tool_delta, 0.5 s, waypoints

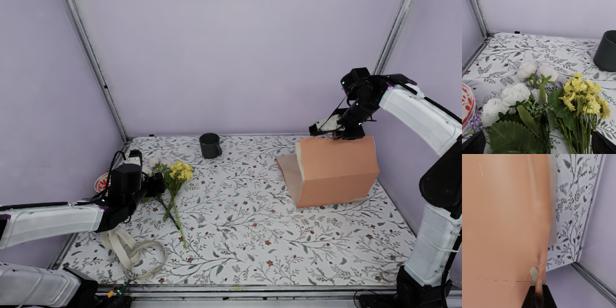R 349 443 607, -2 90 44, -9 -44 89, 8. L -297 545 523, -8 40 91, 99 -3 10, 93. Camera 674, -1 65 76, 100 2 0

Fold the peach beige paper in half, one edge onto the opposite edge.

R497541562495502499495 L500500500
